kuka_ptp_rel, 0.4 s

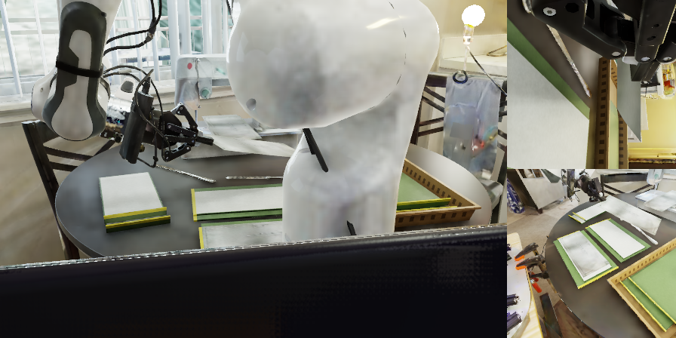R joints 43 44 -11 -98 -53 95 53, 565 100 147, 14 -94 -32, 7 -31 95, 1. Camera -407 143 433, 93 -14 -34, -15 -99 0

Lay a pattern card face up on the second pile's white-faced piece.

PTP_REL {A1 -2.21, A2 8.70, A3 0.52, A4 15.96, A5 7.62, A6 -10.05, A7 -2.44}
GRIP(0.3)
